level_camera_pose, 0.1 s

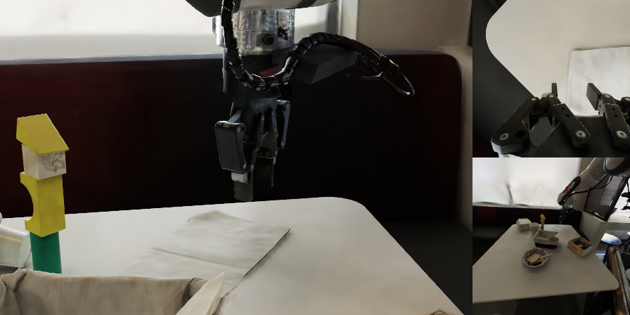R 21 311 836, 0 100 0, -50 0 -87, 48. Camera 360, 0 31 95, 100 0 0
R505578459500600500450500413048

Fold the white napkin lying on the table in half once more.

hold
